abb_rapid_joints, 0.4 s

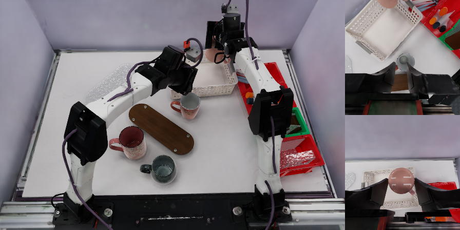R joints 12 129 123 -25 8 8, 616 -198 206, 87 3 -50, 1 -100 -5, 78. L joints -39 117 106 -29 6 -2, 418 -57 175, 52 -55 -66, -66 -74 9, 35. Camera -173 2 946, 52 -1 -86, -1 -100 0
T_ROB_R: MoveAbsJ [11.8,128.6,122.7,-24.6,8.5,8.1], vmax, fine, tool0;
T_ROB_R: g_MoveTo 77.5;
T_ROB_L: MoveAbsJ [-39.1,117.3,105.6,-29.5,5.5,-2.3], vmax, fine, tool0;
T_ROB_L: g_MoveTo 35.4;

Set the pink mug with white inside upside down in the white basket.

T_ROB_R: MoveAbsJ [12.1,129.8,124.3,-25.5,9.9,6.5], vmax, fine, tool0;
T_ROB_R: g_MoveTo 36.4;
T_ROB_L: MoveAbsJ [-39.8,120.3,107.5,-33.3,4.1,2.6], vmax, fine, tool0;
T_ROB_L: g_MoveTo 35.9;
